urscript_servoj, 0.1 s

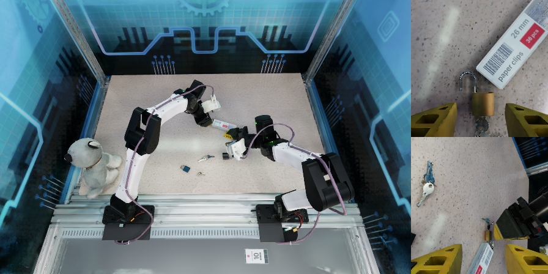R joints 18 79 32 8 -42 -95, 284 -95 115, 34 81 -48, 55 24 80, 33. L joints -30 133 108 -41 17 35, 439 -12 45, 17 -44 -88, -94 -34 -1, 40. Camera -190 -7 946, 51 0 -86, -1 -100 -1
servoj([0.3160, 1.3837, 0.5607, 0.1320, -0.7257, -1.6495]) # right
rq_move(166) # right
servoj([-0.5268, 2.3299, 1.8842, -0.7170, 0.3013, 0.6136]) # left
rq_move(146) # left

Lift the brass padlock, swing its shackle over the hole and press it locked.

rq_move(162) # right
servoj([-0.5326, 2.3855, 1.8833, -0.6992, 0.2881, 0.5930]) # left
rq_move(145) # left
